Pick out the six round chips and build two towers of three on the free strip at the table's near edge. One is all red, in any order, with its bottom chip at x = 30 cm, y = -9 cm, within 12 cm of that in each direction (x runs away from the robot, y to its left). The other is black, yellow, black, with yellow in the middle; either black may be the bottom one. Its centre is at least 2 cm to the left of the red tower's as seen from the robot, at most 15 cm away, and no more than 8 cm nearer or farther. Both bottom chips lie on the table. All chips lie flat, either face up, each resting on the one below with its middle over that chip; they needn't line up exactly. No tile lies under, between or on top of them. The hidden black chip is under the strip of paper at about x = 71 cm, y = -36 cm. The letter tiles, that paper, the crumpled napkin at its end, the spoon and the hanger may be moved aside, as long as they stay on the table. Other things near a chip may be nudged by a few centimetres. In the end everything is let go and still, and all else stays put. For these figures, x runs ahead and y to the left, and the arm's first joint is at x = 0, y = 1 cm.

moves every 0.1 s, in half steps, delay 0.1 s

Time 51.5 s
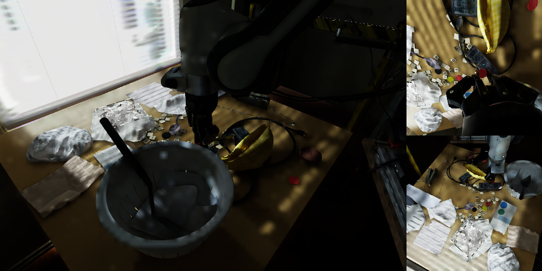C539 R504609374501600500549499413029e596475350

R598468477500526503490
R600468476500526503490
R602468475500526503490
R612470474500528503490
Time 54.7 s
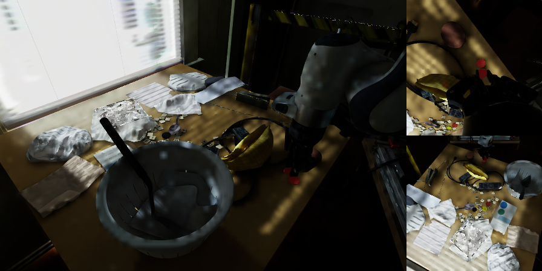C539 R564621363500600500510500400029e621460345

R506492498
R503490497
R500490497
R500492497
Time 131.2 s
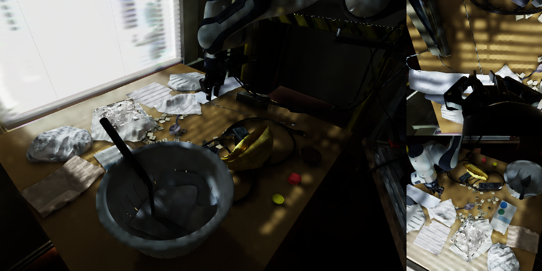C539 R513624463499600499434499425043e586510382

R504496502
R504498499
R504498499
R503498497
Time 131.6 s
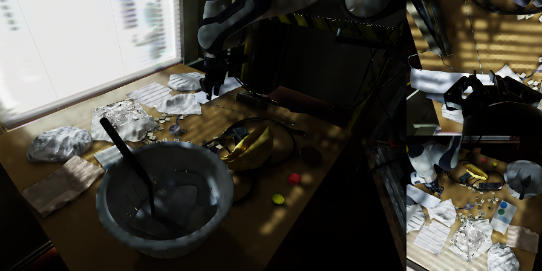C539 R513624464500600500435500424043e586510382

R503498497
R502498496
R502498496
R502498496
R503500497
R503500497
R503500497
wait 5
R502510496
R503522495
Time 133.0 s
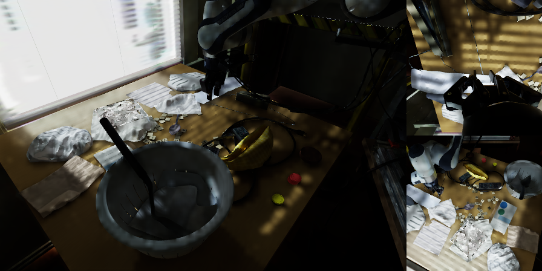C539 R514624464500600500435500424043e586510381

R503522497
R500526500
R495528504
R491528505
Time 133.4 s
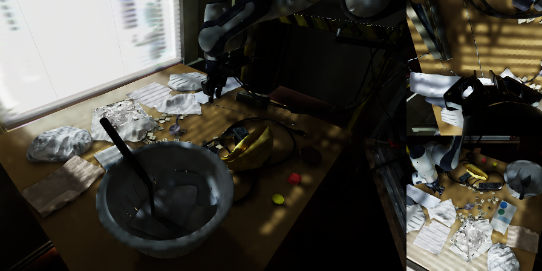C539 R516626462502600499434500424043e586510381

R490530506
R488532507
R486530509
R485530507
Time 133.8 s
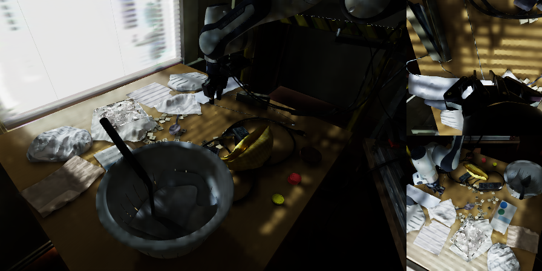C539 R516628462502600499434501424043e586510381

R484528509
R484526509
R484526509
R482522510
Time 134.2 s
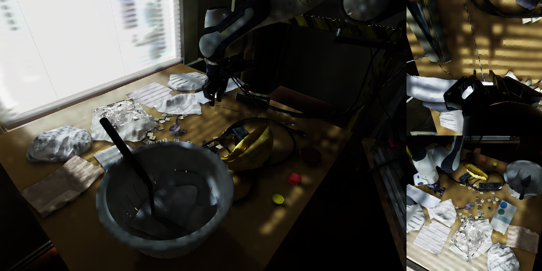C539 R517630462502600499435501424043e586511381

R482520510
R482518510502500506500
R482518510502500506500
R482518510
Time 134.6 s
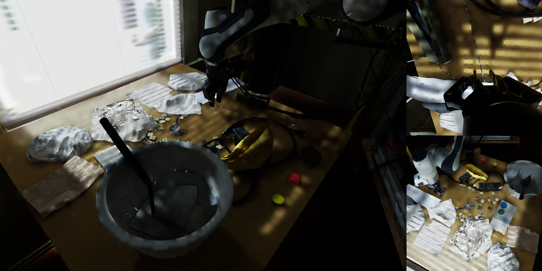C539 R516631462502600500435501424043e585512382

R486516509
R488512507
R491504508
R492502506
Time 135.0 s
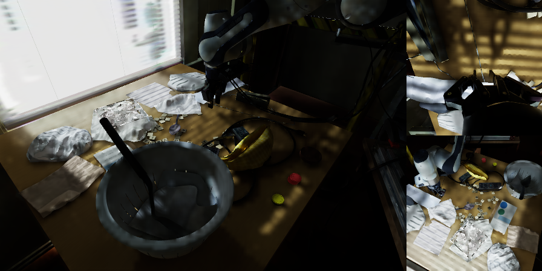C539 R515632462501600501435501424043e585513382

R498502504
hold
hold
R494500502497504500500
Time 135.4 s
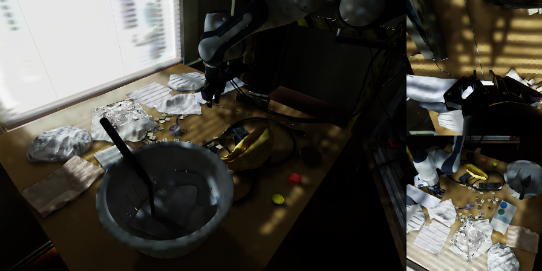C539 R514632463500600501434500425043e585514382

R490500506497508500500
R484500509499514498500
R481500508499516498500
R479500510499518498500
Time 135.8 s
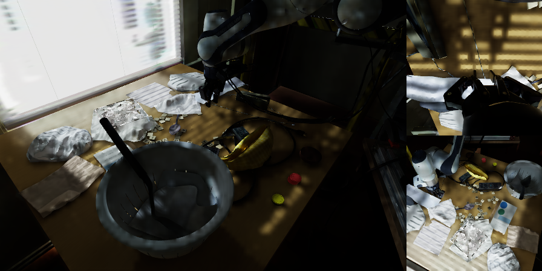C539 R513633465499600501431500427043e585516383

R478500511497520497500
R486500509497514497500
R488500510499512496500
R489500509499512496500
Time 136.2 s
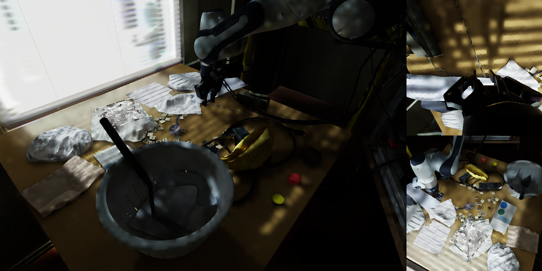C539 R509632466498600500426499433043e585520384

R489500509499512496500
R489498509500510497500
R488498510500510497500
R491498508499508496500
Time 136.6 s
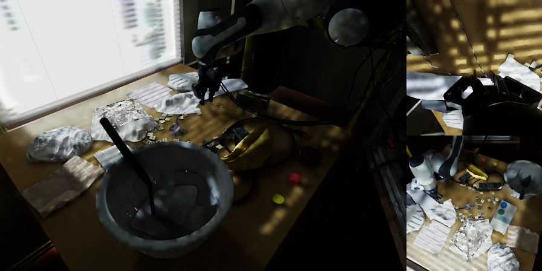C539 R507632467498600500422498437043e584523385

R495498507499506496500
R498498504
hold
R503498500
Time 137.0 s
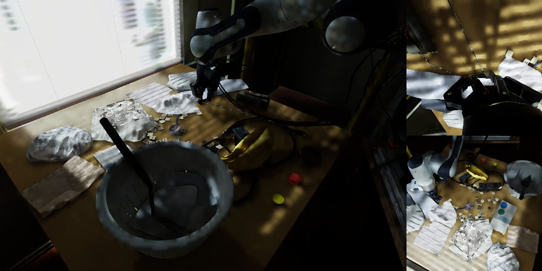C539 R505632468498600500421498439043e584526386

R504498499
R507498499
R507498499
R506498498
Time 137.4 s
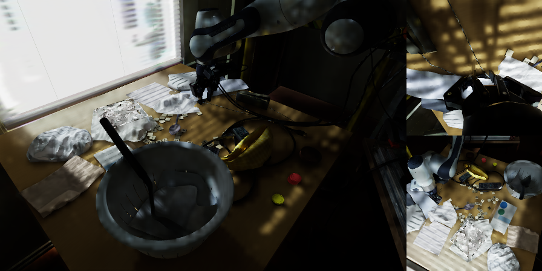C539 R506632468498600500420498439043e584527386

R503498497
R500498497
R499496496
R499496498
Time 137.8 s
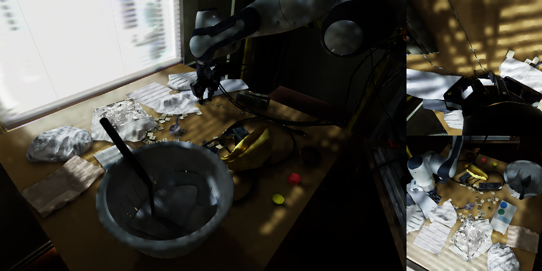C539 R506633468500600500420499440043e584527386

hold
hold
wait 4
R497498500500506500500
R494496502500512500500
